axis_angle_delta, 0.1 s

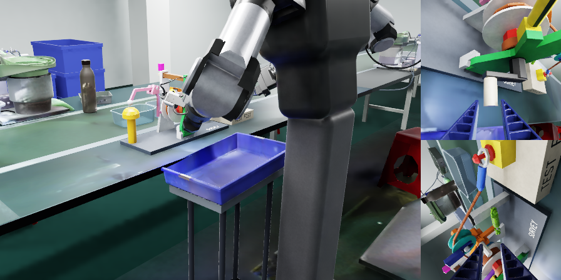R 387 -203 140, 75 44 -49, -59 11 -80, 23. L 327 115 103, 73 -50 -46, 3 -65 76, 29. Camera -569 1004 473, 64 -69 -33, -73 -68 1

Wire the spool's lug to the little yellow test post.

right gripper: 2.3
left position: 0.4 -0.3 -0.1; rotation: 0.67 -0.74 0.04 0.4; gripper: 3.5
